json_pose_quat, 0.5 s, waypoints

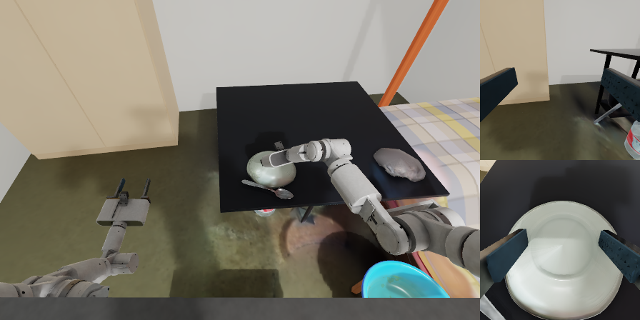R 689 -135 799, 60 22 -77, 35 -94 0, 82. L 610 423 745, 100 0 1, 0 -100 -1, 94. Base. Camera 62 -1 1496, 66 0 -75, 0 -100 0
{"right": {"position": [0.689, -0.135, 0.799], "rotation": [0.061, -0.925, -0.166, -0.335], "gripper": 0.082}, "left": {"position": [0.610, 0.423, 0.745], "rotation": [0.003, -0.702, 0.002, -0.712], "gripper": 0.094}, "base": [0.000, 0.000, 0.000]}

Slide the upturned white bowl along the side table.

{"right": {"position": [0.685, -0.134, 0.819], "rotation": [0.064, -0.927, -0.165, -0.331], "gripper": 0.040}}
